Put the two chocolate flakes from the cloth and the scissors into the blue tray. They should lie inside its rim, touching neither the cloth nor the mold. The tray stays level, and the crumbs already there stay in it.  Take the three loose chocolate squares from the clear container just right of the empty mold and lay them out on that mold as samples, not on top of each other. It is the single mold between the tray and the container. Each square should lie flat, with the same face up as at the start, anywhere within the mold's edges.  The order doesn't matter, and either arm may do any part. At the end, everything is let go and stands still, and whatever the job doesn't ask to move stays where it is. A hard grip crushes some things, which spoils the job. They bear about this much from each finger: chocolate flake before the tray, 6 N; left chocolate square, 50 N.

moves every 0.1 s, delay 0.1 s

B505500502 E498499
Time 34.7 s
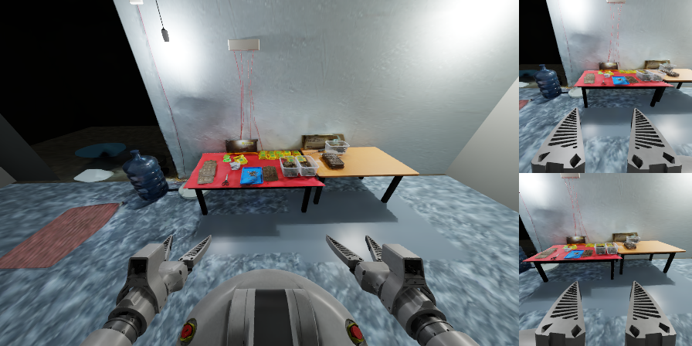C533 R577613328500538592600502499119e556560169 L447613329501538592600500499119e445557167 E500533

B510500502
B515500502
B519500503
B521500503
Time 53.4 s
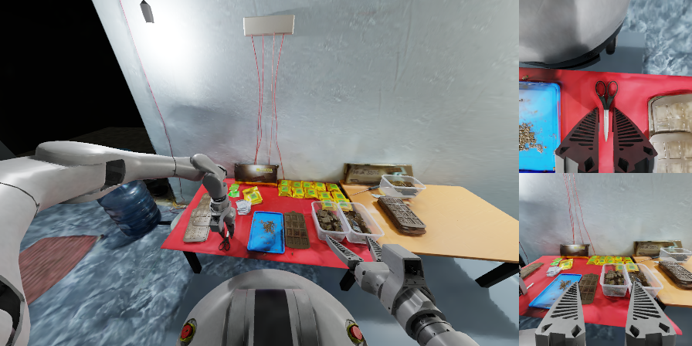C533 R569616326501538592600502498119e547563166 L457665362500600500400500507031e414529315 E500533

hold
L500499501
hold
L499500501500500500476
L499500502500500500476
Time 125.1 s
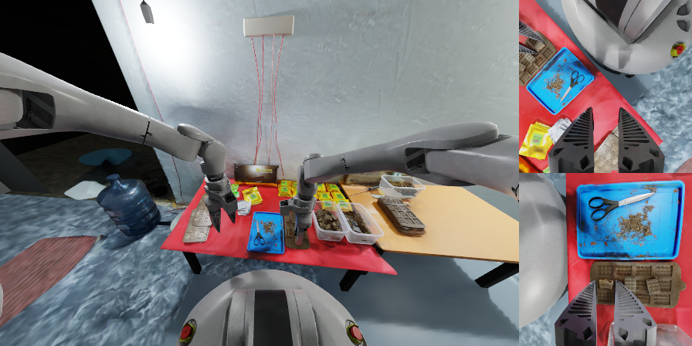C533 R540662355499600492509508599042e594543312 L461633352500600500424500435059e412495305 E500533

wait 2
R500486500
R500472500
R504460496500500500519
R507455492501500500519
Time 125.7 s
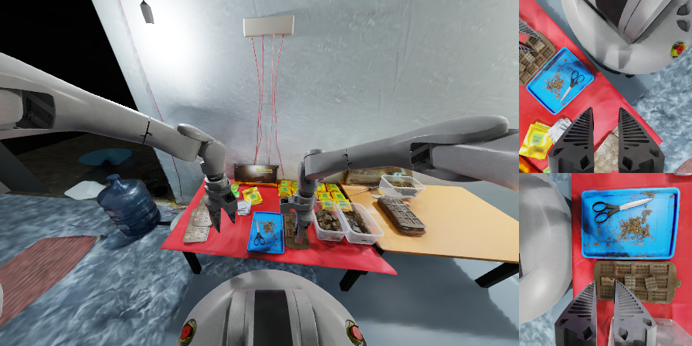C533 R540656354499600491509509599046e595539312 L461633352500600500424500435059e412495305 E500533

R511451486501500500511
R514448482
R510466490
R505487499
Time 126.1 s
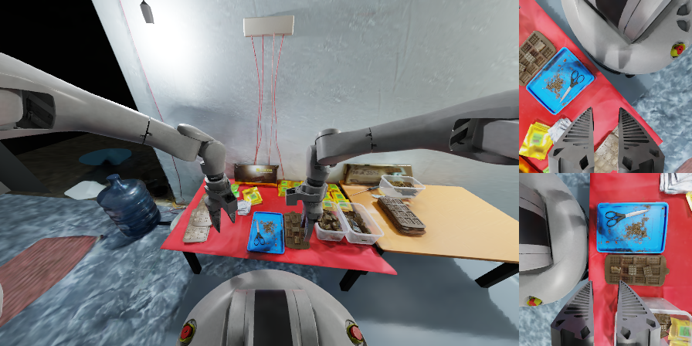C533 R544639348499600492508508599060e602529308 L461633352500600500424500435059e412495305 E500533

R502497500
R501498499
R501498499
hold
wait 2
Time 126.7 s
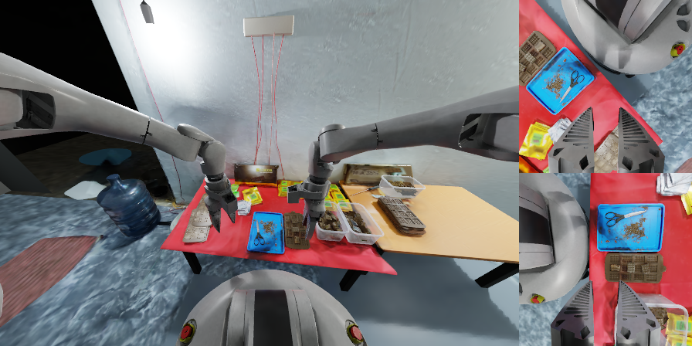C533 R545637348499600492508508599060e603527307 L461633352500600500424500435059e412495305 E500533

hold
hold
hold
hold
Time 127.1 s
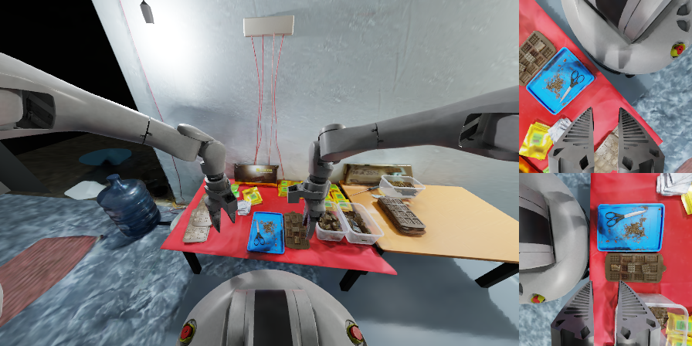C533 R545637348499600492508508599060e603527307 L461633352500600500424500435059e412495305 E500533

hold
hold
hold
hold
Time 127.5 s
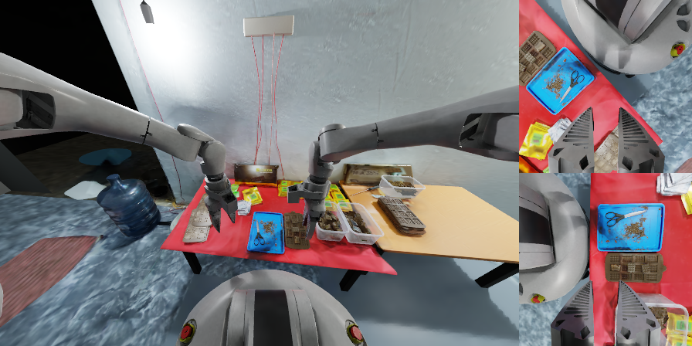C533 R545637348499600492508508599060e603527307 L461633352500600500424500435059e412495305 E500533

hold
hold
hold
hold
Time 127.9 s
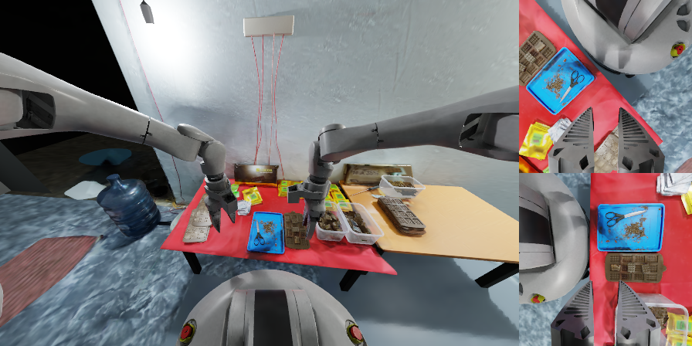C533 R545637348499600492508508599060e603527307 L461633352500600500424500435059e412495305 E500533

done
